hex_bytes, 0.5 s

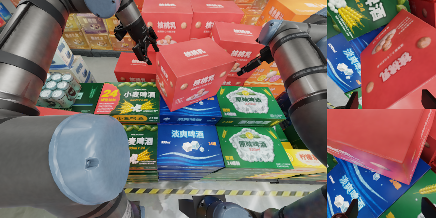R 409 439 533, -50 86 10, 63 28 73, 88. L -35 360 526, 44 90 -2, 36 -16 92, 87. Camera 1671, 2 83 56, 100 -2 0

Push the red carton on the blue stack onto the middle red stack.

7727AD859789974C150046ED494A9259CA81636005
